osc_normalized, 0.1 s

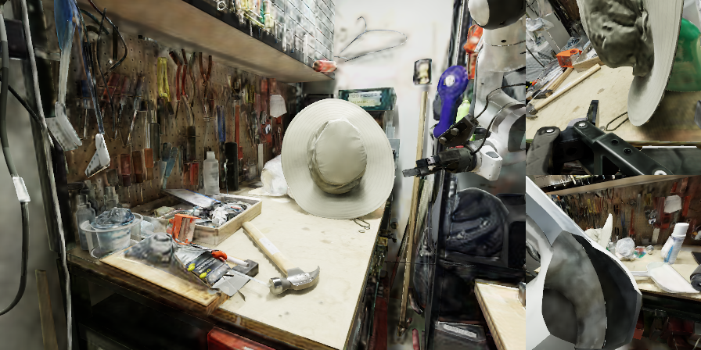R 312 -396 133, 86 47 -18, 35 -82 -45, 88. Camera 318 494 268, 46 -87 -18, -89 -46 -1

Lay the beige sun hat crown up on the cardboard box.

[0.014, -0.010, -0.005, 0.007, 0.004, -0.001, -1.00]
